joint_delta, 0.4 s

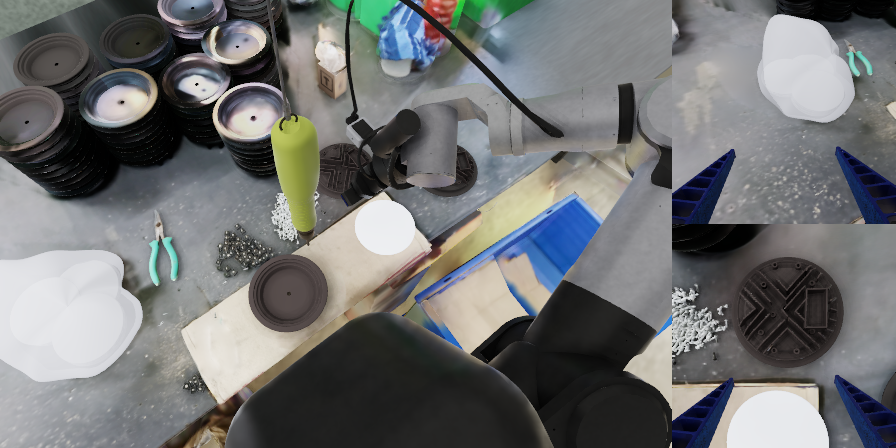R joints 54 -125 -51 -119 -87 43 -40, 408 -320 52, 43 5 -90, 1 -100 -5, 103. L joints 46 67 58 -123 109 50 118, 343 416 157, 76 -31 -57, -38 -93 0, 103. Camera 120 -27 746, 33 -25 -91, -60 -80 0

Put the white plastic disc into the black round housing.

R486446497506431561477500
